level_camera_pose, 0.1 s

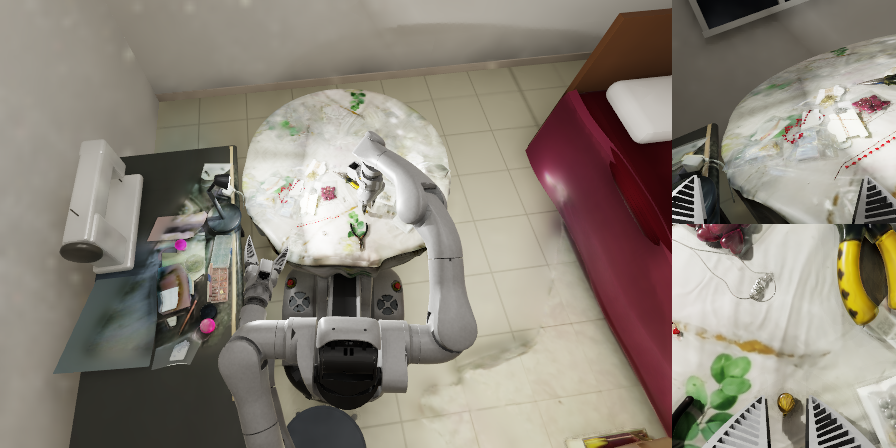R 118 1274 728, 0 100 0, 71 0 70, 29. L -226 1178 535, 2 35 94, 94 31 -14, 119. Camera 1300, 0 89 46, 100 0 0
R529818432500600500571500570029 L443795384502535594594531486119

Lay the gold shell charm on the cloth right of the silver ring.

R529819432500600500571500571030
